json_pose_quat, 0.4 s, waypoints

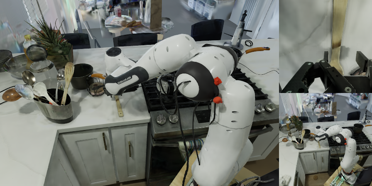R 641 -79 59, 23 -16 -96, 56 83 0, 53. Camera 6 438 756, 50 -58 -65, -75 -66 0
{"arm": {"position": [0.641, -0.079, 0.059], "rotation": [0.135, 0.291, 0.946, -0.041], "gripper": 0.053}}

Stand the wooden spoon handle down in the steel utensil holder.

{"arm": {"position": [0.639, -0.081, 0.059], "rotation": [0.130, 0.292, 0.946, -0.044]}}
